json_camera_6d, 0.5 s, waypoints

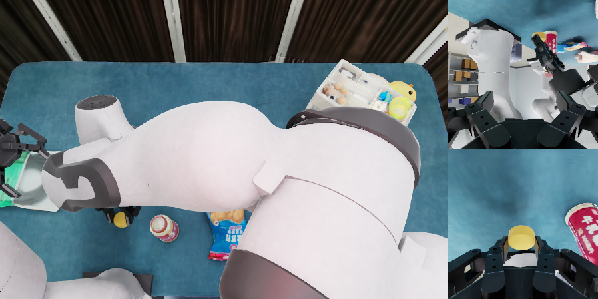R -256 166 758, -9 77 64, 99 14 -3, 35. L -402 60 652, 73 67 13, 61 -73 30, 85. Camera 854, 3 -35 -94
{"right": {"position": [-0.256, 0.166, 0.758], "rotation": [0.112, -0.627, 0.771, 0.990, 0.139, -0.031], "gripper": 0.035}, "left": {"position": [-0.402, 0.060, 0.652], "rotation": [-0.297, 0.138, 0.945, 0.614, -0.730, 0.300], "gripper": 0.085}}

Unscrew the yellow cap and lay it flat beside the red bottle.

{"right": {"position": [-0.261, 0.184, 0.808], "rotation": [0.111, -0.625, 0.773, 0.990, 0.141, -0.028], "gripper": 0.000}, "left": {"position": [-0.402, 0.060, 0.651], "rotation": [-0.296, 0.136, 0.945, 0.614, -0.731, 0.298], "gripper": 0.085}}
